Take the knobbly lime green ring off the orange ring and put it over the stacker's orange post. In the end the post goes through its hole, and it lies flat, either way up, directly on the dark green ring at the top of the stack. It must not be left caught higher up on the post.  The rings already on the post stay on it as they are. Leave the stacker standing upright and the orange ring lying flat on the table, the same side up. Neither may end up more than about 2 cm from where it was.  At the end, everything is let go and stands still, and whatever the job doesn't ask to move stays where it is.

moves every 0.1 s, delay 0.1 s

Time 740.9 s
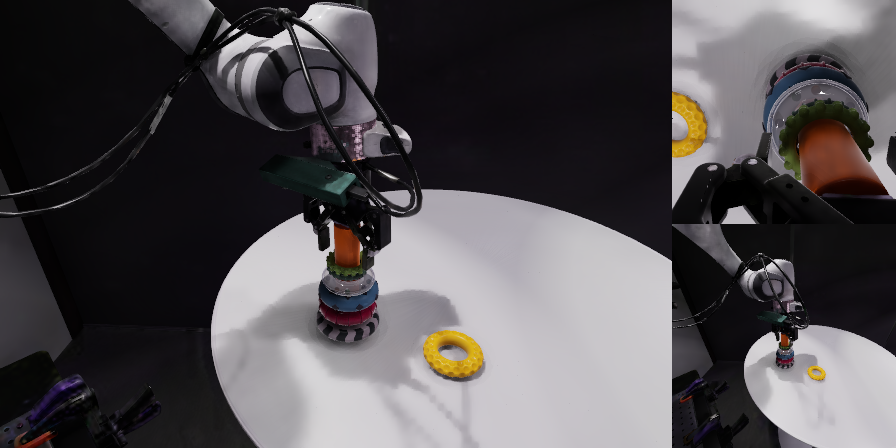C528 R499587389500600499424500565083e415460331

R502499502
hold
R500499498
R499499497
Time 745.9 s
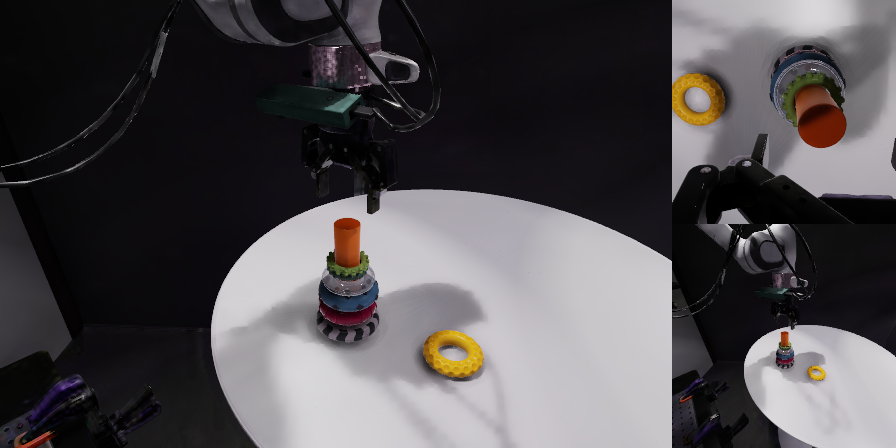C528 R500564390500600500423500564088e408455325

done
